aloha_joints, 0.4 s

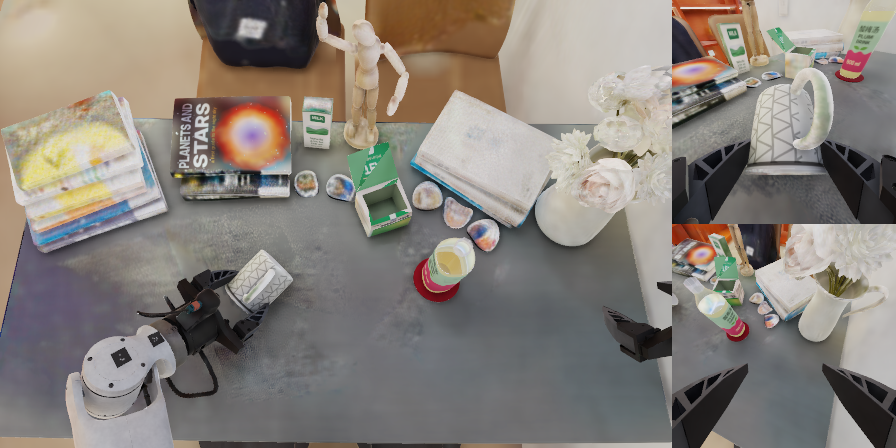R joints -9 39 -13 -126 59 30 27, 262 -414 225, 54 22 -81, 38 -93 0, 89. L joints 117 -97 -111 -110 28 6 -67, 318 145 52, 58 -58 -57, -71 -70 0, 77. Camera 150 1 866, 34 -1 -94, 0 -100 1
[2.036, -1.697, -1.935, -1.920, 0.497, 0.101, -1.174, 0.86, -0.156, 0.684, -0.231, -2.197, 1.024, 0.531, 0.471, 0.99]

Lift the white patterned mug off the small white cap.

[2.042, -1.693, -2.007, -1.805, 0.332, -0.089, -1.181, 0.68, -0.156, 0.684, -0.231, -2.197, 1.024, 0.531, 0.471, 1.00]
